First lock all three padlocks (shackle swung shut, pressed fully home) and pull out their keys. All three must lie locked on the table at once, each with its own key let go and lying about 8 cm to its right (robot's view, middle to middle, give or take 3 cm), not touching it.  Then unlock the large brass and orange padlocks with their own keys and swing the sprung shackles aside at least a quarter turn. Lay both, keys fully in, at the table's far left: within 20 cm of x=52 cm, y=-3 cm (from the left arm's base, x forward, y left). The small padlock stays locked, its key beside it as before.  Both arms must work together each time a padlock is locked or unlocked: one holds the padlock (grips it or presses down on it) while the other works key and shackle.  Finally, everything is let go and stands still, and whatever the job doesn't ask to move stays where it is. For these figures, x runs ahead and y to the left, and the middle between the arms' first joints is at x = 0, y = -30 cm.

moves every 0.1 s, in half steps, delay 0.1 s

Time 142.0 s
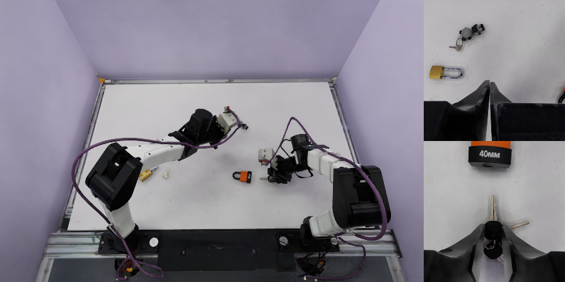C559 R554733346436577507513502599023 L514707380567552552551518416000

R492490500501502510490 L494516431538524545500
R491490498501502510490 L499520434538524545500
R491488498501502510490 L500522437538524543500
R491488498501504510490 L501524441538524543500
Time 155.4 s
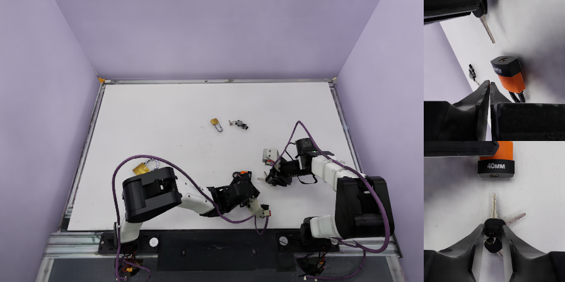C559 R552730344428569511519504598023 L535725346558554561461584463000

R482506501 L486532496
R484506496 L482538495
R490508495 L477538494499496504500
R496510493 L477536494499496504500
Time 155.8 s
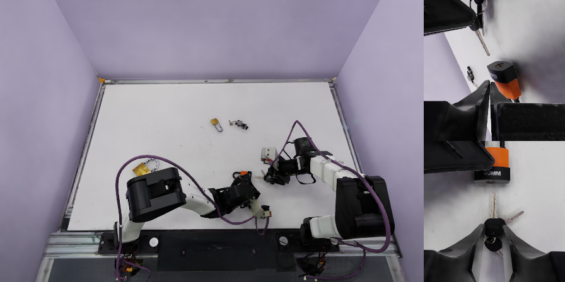C559 R550730345428568513519502598023 L536728346559553562462585463000

R495510491 L477536494501496504500
R495510491 L479530494
R495510491 L477530494500496506500
R496506493 L477530494498498509500
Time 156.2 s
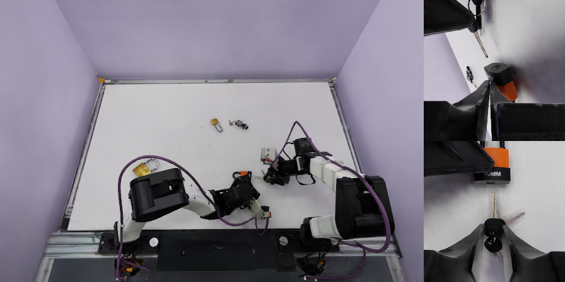C559 R550731345428568513519502598023 L536729346559551563464586464000

R499502496 L475532493497498509500
L477532492497498509500
L477532492497498509500
L477530494497498509500
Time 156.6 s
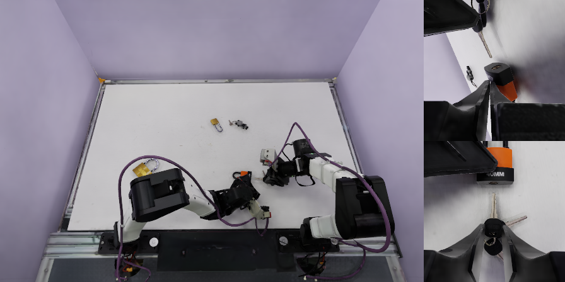C559 R549731344427568512519503598023 L536729346559550563465586464000

L477530494497498509500
L480528496497498509500
L482528495495500512500
L484528496495500512500
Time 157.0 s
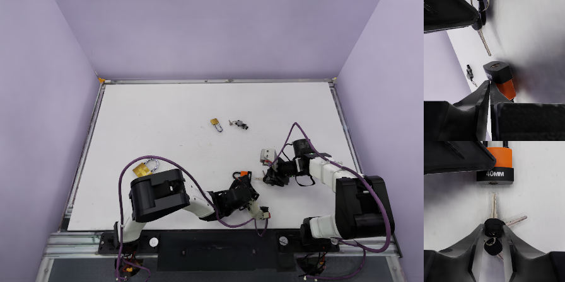C559 R549731344427568512519503598023 L535729346559549564466587465000

L484526494495500512500
L486526494495500510500
L486526494495500512500
L486526496495500510500
L486526496495500510500
L486526496495502510500
L486526496495502510500
L486526496495502510500
L486526496495502510500
L486526496495502510500
L486526496495502510500
L486526496495500510500
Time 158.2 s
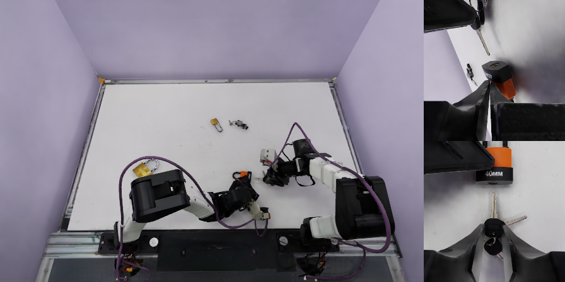C559 R549731344427568512519503598023 L535729345559549564466587465000

R494500502501502502490 L488526495495502512500
R489500503 L488526495495502512500
R489500503 L488526495495502512500
R483498507 L486526496495500510500
R483498505 L486526496495500510500
R485498507 L488526495495502512500
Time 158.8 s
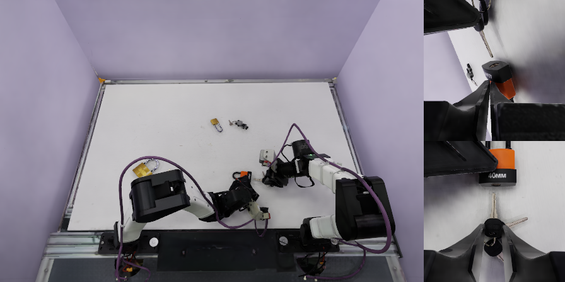C559 R548731343427567512519504598023 L535729345559549564466587465000

R492498507 L488526495495502512500
R495498510 L488524495495502510500
R497498509 L486526496495500510500
R497498509 L488526495495502512500
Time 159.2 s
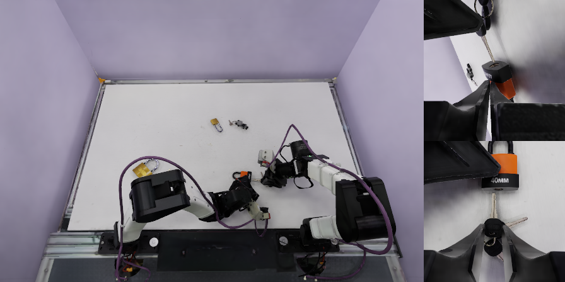C559 R547731343427567512519504598023 L535729345559549564466587465000

R497498509 L486526496495500510500
R498500509 L486526496495502510500
R500500506 L486526496495502512500
R502502506 L488526495495502510500
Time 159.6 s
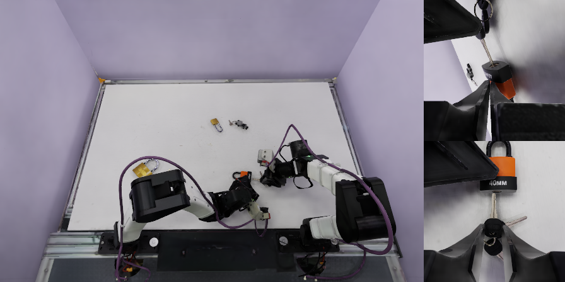C559 R547731344426567512519503598023 L535729345559549564466587465000

L486526496495500512500
L486526496495502512500
L488524495495502512500
L488526495495502510500
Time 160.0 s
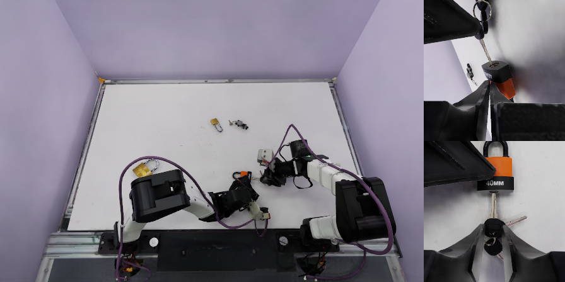C559 R547731344427567513520502598023 L535729345559549565466587465000

L488526495495502510500
L488526495495502512500
L488524495495502512500
L488526495495502512500
L488526495495502510500
L488526495495502510500
L488526495495502512500
L488526495495502512500
L486526496495502512500
L488526495495502510500
L488526495495502510500
L488526495495502510500
L488524495495502510500
R499498498 L488526495495502512500
R498498499 L488526495495502512500
L488526495495502512500
R496498499 L488526495495502512500
L488526495495502510500
R496498501 L488526495495502510500
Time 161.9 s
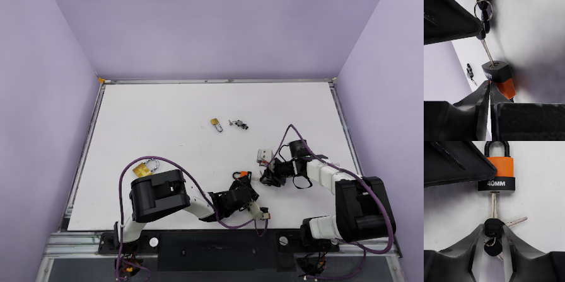C559 R546731344427567513519503598023 L535729345559549565466587465000

R495498504 L488526495495502512500
R493498504 L488526495495502512500
R493498506503500503490 L488526495495502512500
R492498509504500505490 L488526495495502510500
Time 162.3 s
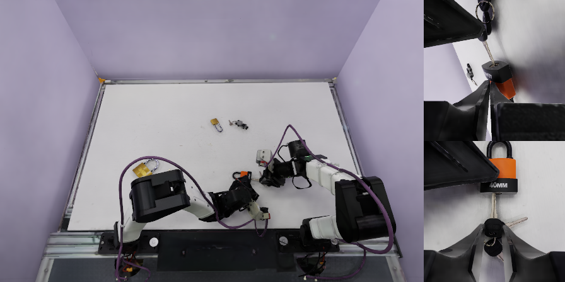C559 R546731343427567512519503598023 L535729345559549565466587465000

R492498509505500509490 L488524495495502510500
R492498509505500509490 L488524495495502510500
R493500504503500510490 L488526495495502512500
R494502500501500510490 L488526495495502510500
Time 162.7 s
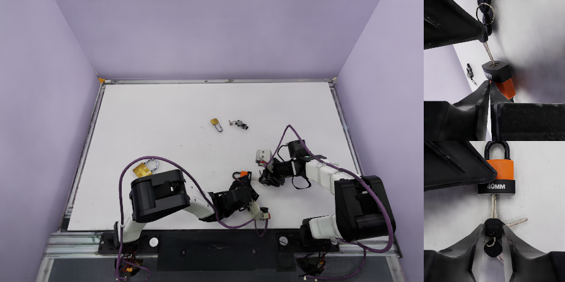C559 R545732344427567513519502598023 L535729345559549565466587465000

R494500500501500510490 L488526495495502510500
R494500502500502508490 L488526495495502510500
R496500499500502508490 L488524495495502512500
R496500499500502506490 L488526495495502510500
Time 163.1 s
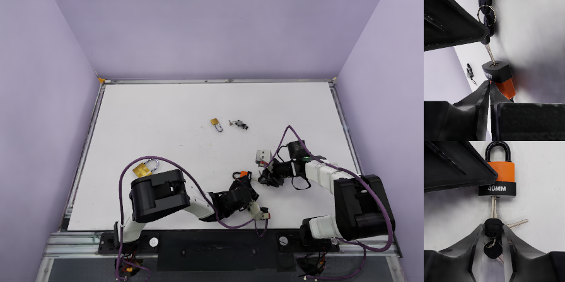C559 R545732344426566513518502598023 L535729345559549565466587465000

R498498501500502506490 L488526495495502510500
R498498501497502505490 L488526495495502510500
L488526495495502512500
L488526495495502510500
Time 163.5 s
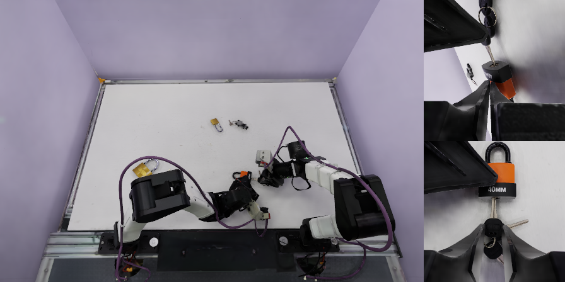C559 R544732344425565513519502598023 L535729345559549565466587465000

L488526495495502510500
L488526495495502510500
L488526495495502512500
L488526495495502512500
L488526495495502510500
L488524495495502510500
L488526495495502512500
L488526495495502510500
L488526495495502510500
L488524495495502510500
R494498502503498503490 L488528495495502510500
R489498505504498505490 L490530495495502510500
R484498509504498507490 L491532492495502510500
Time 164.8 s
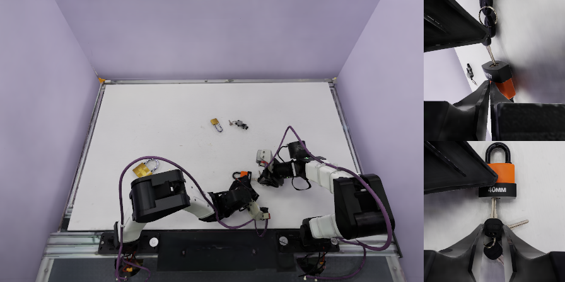C559 R544732344424564513519503598023 L535729345559549565466587465000

R481498512504496507490 L493536492495502512500
R479500513504498505490 L493540492493502512500
R477500513 L495542489493502512500
R481500514 L495542489491504513500
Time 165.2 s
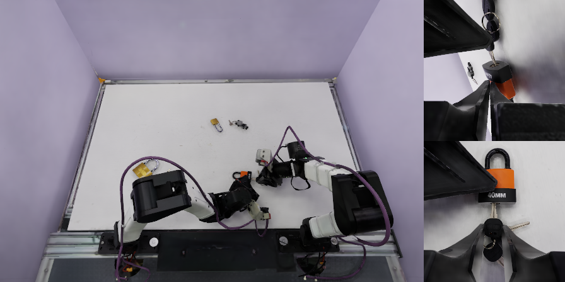C559 R543732345422561512519504598023 L535729345558547566467588466000

R481500512 L497542489491504513500
R480502510 L497540489489506514500
R479502508 L496540487489506514500
R485502505503496497490 L496542487489508514500
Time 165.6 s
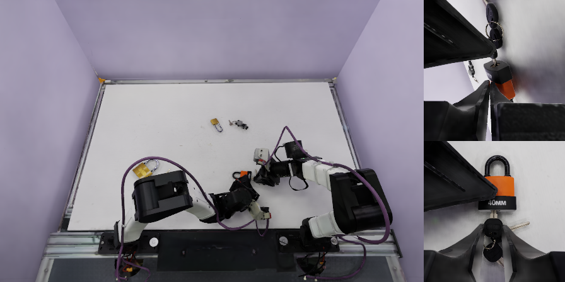C559 R540733345421561512519505598023 L535729346558546568468589467000

R490504501 L498542486488508514500
R494504500 L497542484488508514500
R494502500 L497542484488508514500
R494502500 L497540484487508512500
R494504500 L498540486487508512500
R494504500 L497540484487508512500
R494504500 L497540484488508514500
R496502501 L497542484487508512500
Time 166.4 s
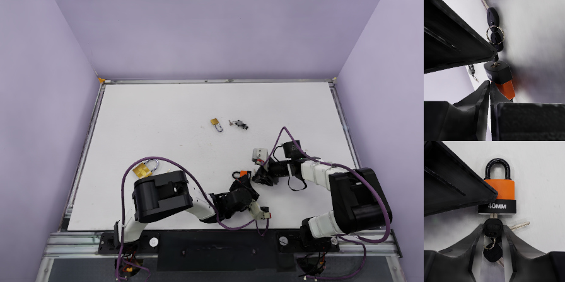C559 R539733346421561512518504598023 L535729346557546568468589467000

R496504499 L499542484487510512500
R496504499 L499540484487510512500
R495502491485498500490 L497540484487510512500
R496502480468496505490 L497540484488510514500
R497502482458498506490 L495540485488510514500
R498500480452498508490 L495540485488510514500
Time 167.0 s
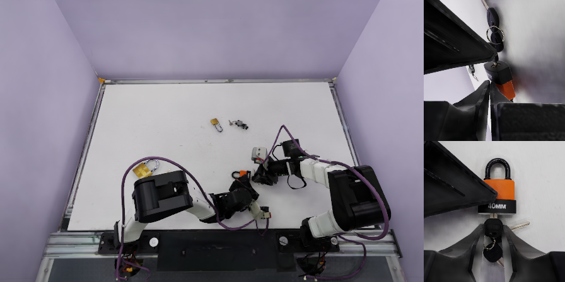C559 R539733346421561509518509598023 L534729346557546569468589467000

R498498480454500507490 L495540485487510512500
R501498481454500507490 L495538483487512512500
R501496481454500507490 L495538483487512512500
R501494481455500509490 L493538483487512512500
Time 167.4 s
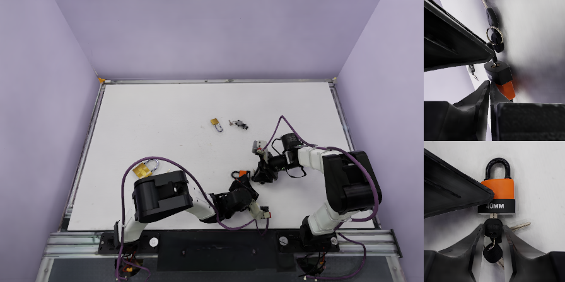C559 R539733346419558499519528594023 L534729346556546569468589467000

R500496487462498507490 L493536485487512512500
R502496491473498506490 L493536485485512513500
R502498499478498504490 L493536485485512513500
R502498501484498503490 L492536486486512515500
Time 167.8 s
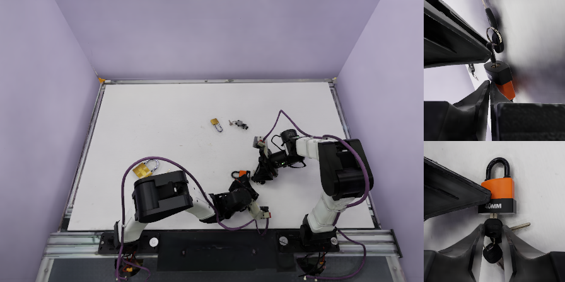C559 R539733346417555490519544588023 L534729346556545569469589467000

R502498501490498503490 L493534485487512512500
L493534485487512512500
L493534485487512512500
L493534485487512512500
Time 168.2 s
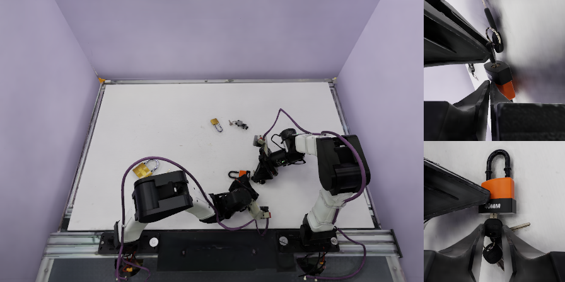C559 R539733347416553487518549585023 L534729346556545569469589467000

L493534485487512512500
L493536485485512513500
L493536483486512515500
L493536485486512515500
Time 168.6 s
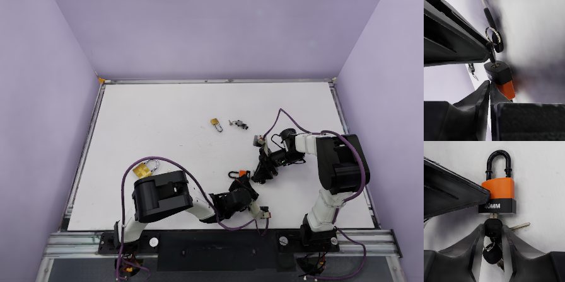C559 R539733347416553487517549586023 L534729346556545569469589467000

L493534485487510512500
L493534485487512512500
L493534485487512512500
R500498500511502497490 L493534485487512512500
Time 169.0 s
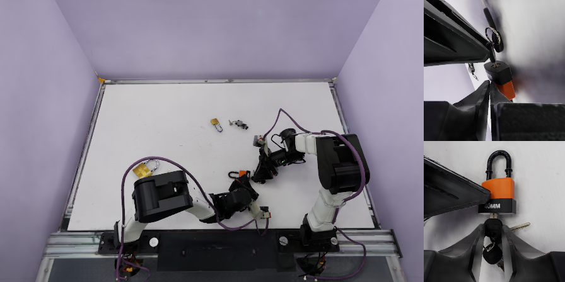C559 R539733347416553487516548586023 L534729346556545569469589467000

R499498498524500495490 L493534485487512512500
R499500496538500493516 L493536485485512513500
R499500496547500490516 L493536485487510512500
R499498496548500488515 L492536486488510514500
R499502504552500485500 L493534485487510512500
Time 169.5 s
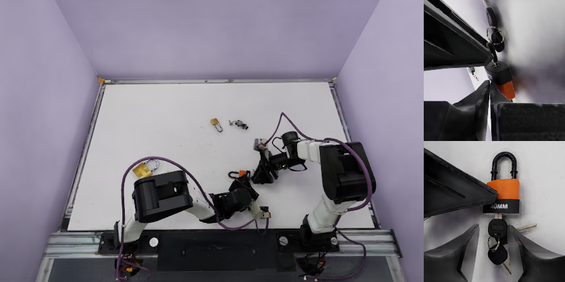C559 R538732345416554493515535592037 L534729346557545569469589467000

R500506508552502485500 L493534485487510512500
R502508506550504485500 L493534485487510512500
R502504508536504487500 L498512492493506506500
R503498510522506491500 L500490500500500500500
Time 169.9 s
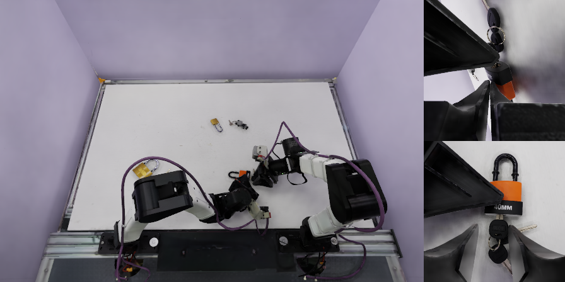C559 R538732344419558505515512598038 L534729346557545569469589467000

R503482510510506493500 L502474501
R505472509508506493500 L502460501
R503472510507506489530 L490442488
R500478513507506488530 L480424475
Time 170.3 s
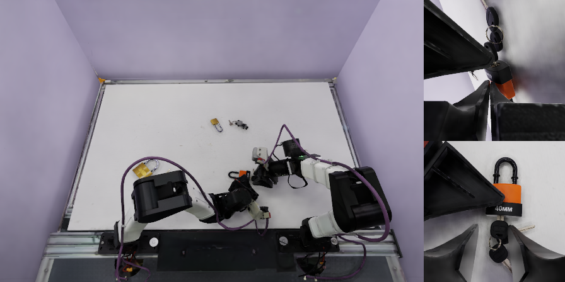C559 R538730344419558507514508599042 L533729346555547568467588466000

R499486517506508486523 L467414460497512490500
R501492516506508486500 L466408456496518480500
R503494518506510486500 L481414466497518476500
R502490522509508487500 L498426480493528469500
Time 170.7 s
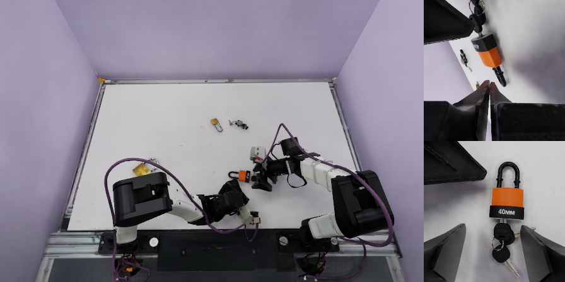C559 R537728343420560506514508599068 L523726340554554564460584463000

R499488523511508486500 L509436489488538466500
R499486523510508484500 L509442495485548463536
R497486524510510484500 L518430503487552458536
R499484525510510484500 L534416502489558451531
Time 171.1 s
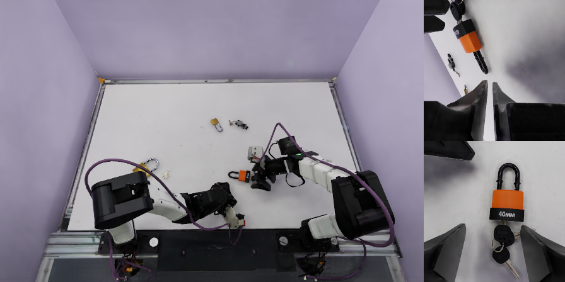C559 R536728343422563506514508599068 L515729338562560550457580457020

R499486525510510484500 L539414497491562448500
R503488524511510486500 L546412494499552454500
R502488522511510488500 L544410493501550456500
R502488522511510488500 L546410493504550457500
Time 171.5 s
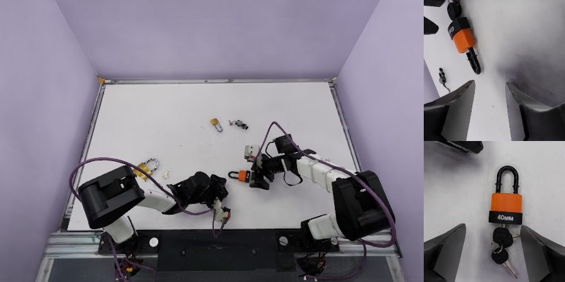C559 R535727344425566506514507599068 L512730338575559530458577452036

R501486523511510488500 L536412495504548459500
R499484525511508488500 L526414505506546458500
R500484527511510488500 L527418498506548458500
R500484527511510488500 L524422497507548460500
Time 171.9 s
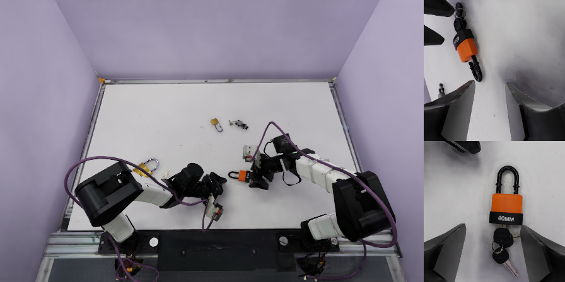C559 R534726344427568506515507599068 L512728337583554513458577451036

R502488522510510491500 L527428498511538466500
R504490522510508491500 L530432497514530471500
R504490522510508493500 L534434500518522476500
R505490524510508493500 L531434507520516477500
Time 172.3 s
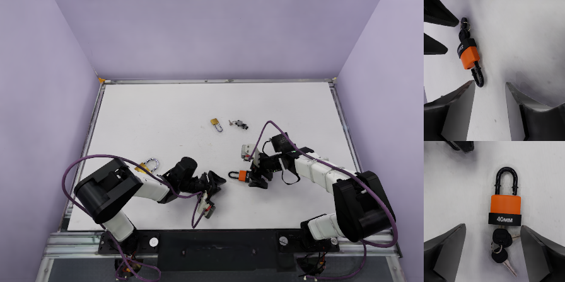C559 R534726344428569506515507599068 L512727336588548500458577452036

R503490524513508494500 L529436514521514479500
R502490522511508495500 L528438517521512479500
R501490518510506497500 L526440517519508480500
R500494515508504500500 L522446518516504483500
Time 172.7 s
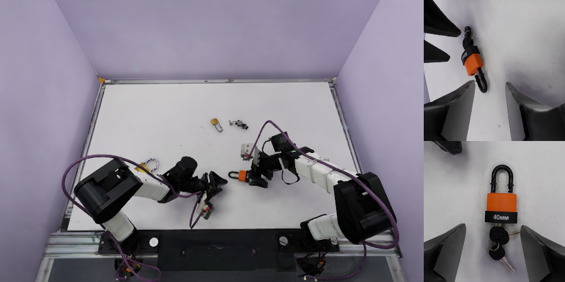C559 R535725346430571509518504598068 L513724335589545496459579455036

R499496511 L514460512511502488500
R497498505 L507476510507500494500
L502490506
L499504502
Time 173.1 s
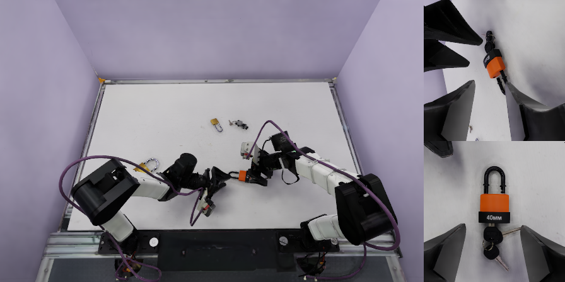C559 R535725348431571513519501598068 L516718337592538497464585462036

R499502496 L498508499
R500502494 L498508499
R500504494 L498508499
R500504494 L498508499
R500504494 L498508499
R500504494 L498508499
R500504494 L498508499
R500504494 L498508499
R501504496 L498506499
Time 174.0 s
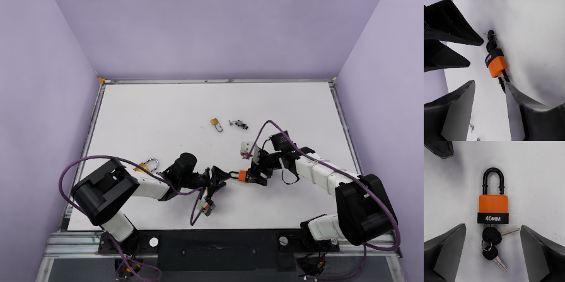C559 R534724348430571513519500598068 L516718337592538498464585462036

R501504496 L498506499
R501504496 L497506497
R501504496 L497506497
R501504496 L497506497
R501502496 L499506496
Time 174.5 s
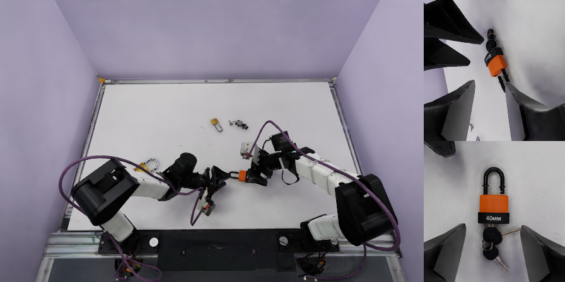C559 R534725348431571513519501598068 L516718337592539498464585462036

L499504498
L499504498
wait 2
R493516504
R486528508500502500500
R484530509
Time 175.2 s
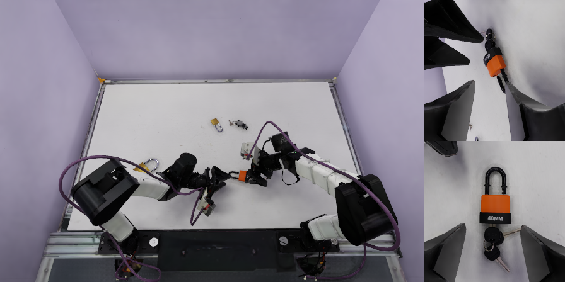C559 R534725347430570513519501598068 L515718337592539498463585461036

R486534510
R492530515
R494528516502506499500
R496524514
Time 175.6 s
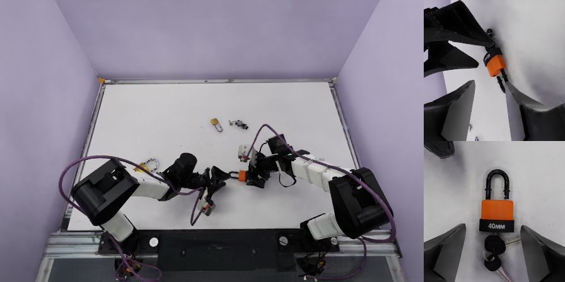C559 R532729347430570512518502598068 L515718337592539498463585461036

R495522512
R497520511
R498524509
R500528508501504496500
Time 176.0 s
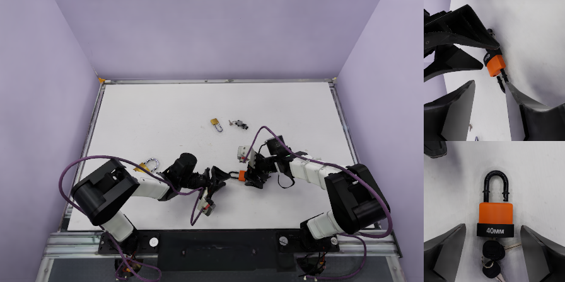C559 R531732348429569512518502598068 L515718337592539498463585461036

R501522510501504496500
R501516510501504496500
R503512510501504496500
R503510510501504496500
